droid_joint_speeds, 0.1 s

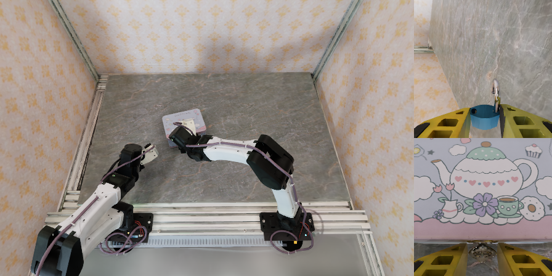R joints 59 116 79 -17 28 34, 326 76 69, 66 19 -73, 28 -96 0, 22. L joints -16 46 16 -11 -26 55, 260 294 89, 78 20 -59, -49 -38 -78, 23. Camera -169 3 955, 49 -1 -87, -1 -100 0

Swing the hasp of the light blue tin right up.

[-0.14, 0.35, 0.86, -1.05, -0.42, 0.05, 0.81, 0.00, 0.00, 0.00, 0.00, 0.00, 0.00, 0.87]
